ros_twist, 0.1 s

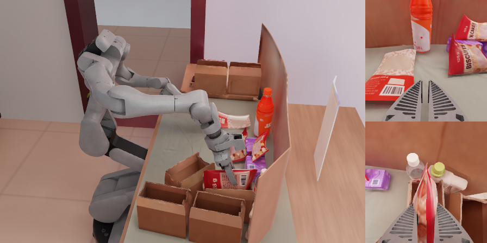R 610 -427 213, 37 1 -93, 3 -100 0, 42. L 533 191 47, 83 -8 -56, -9 -100 1, 15. Camera 510 -1555 1256, -8 82 -56, 100 10 0

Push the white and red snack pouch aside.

right_twist: {linear: {x: 0.006, y: -0.003, z: -0.084}, angular: {x: -0.02, y: -0.03, z: 0.01}}
right_gripper: {position: 0.036}
left_twist: {linear: {x: 0.005, y: 0.117, z: -0.036}, angular: {x: -0.03, y: 0.04, z: 0.13}}
left_gripper: {position: 0.056}
